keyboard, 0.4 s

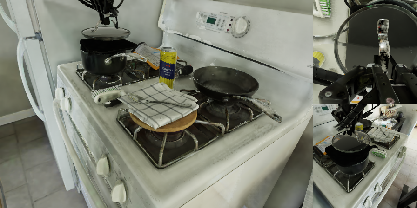R -168 135 734, 10 99 7, -64 1 76, 16. Camera 351, 2 53 85, 100 -4 0

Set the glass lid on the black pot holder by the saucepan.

> a10 f17 w3 x16
